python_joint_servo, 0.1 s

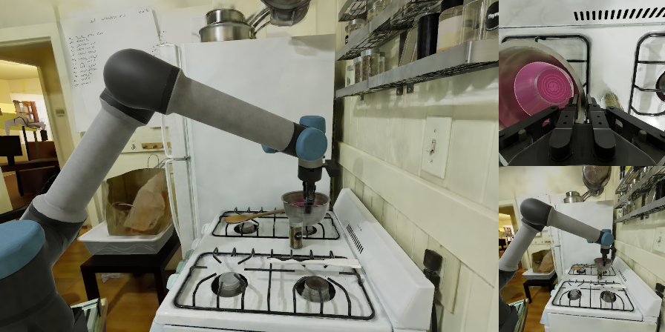R joints -174 -53 76 -115 -82 24, 702 240 114, 2 14 -99, -31 -94 -14, 12. Camera 372 -487 429, 18 96 -21, 98 -19 -4
arm.servo_j([-3.042, -0.929, 1.331, -2.005, -1.430, 0.419])
arm.gripper.move(0.012)

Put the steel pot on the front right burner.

arm.servo_j([-3.042, -0.931, 1.328, -2.000, -1.430, 0.419])
arm.gripper.move(0.000)
